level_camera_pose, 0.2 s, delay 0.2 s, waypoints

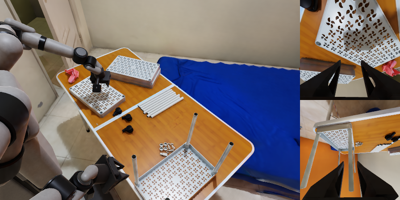R -93 662 276, 60 72 35, -50 -1 86, 36. L -272 752 830, -1 98 22, -100 -2 5, 53. Camera 860, 0 73 69, 100 0 0
R477666319560572535450499586036 L432688458499598522400498505053

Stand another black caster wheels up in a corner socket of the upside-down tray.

L439690446501598518401498516054
